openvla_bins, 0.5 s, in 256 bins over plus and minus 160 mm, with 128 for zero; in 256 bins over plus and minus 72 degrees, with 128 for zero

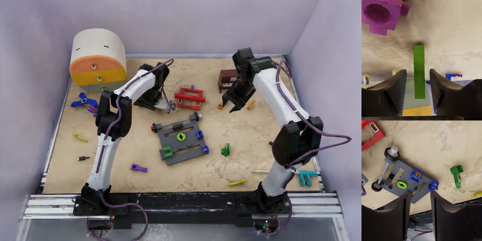R 187 -55 929, -8 31 95, 76 63 -14, 29. L -196 -92 1106, -32 36 88, -31 84 -45, 36. Camera 966, 0 -49 -87

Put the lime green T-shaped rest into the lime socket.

128 128 128 128 128 128 82 128 128 128 128 128 128 104
